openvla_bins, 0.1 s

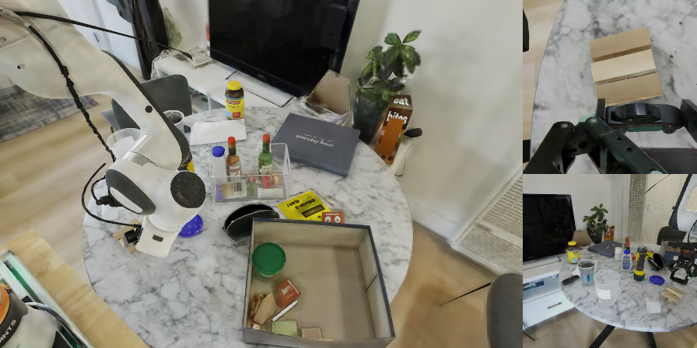R -305 164 776, -52 40 76, 71 -29 64, 72. Camera 743, 2 -71 -71

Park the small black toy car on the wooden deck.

121 125 128 140 121 130 90
